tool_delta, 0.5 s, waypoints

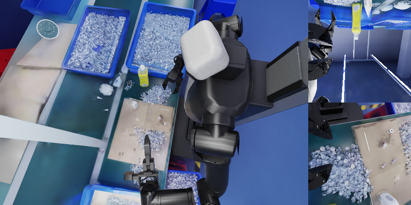R 100 991 397, -21 90 -38, -88 -1 47, 56. L -40 833 77, -8 -23 97, -3 -97 -24, 27. Camera 1047, 0 95 30, 100 0 0

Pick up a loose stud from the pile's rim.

R502488512504498496499 L500500500500500500501
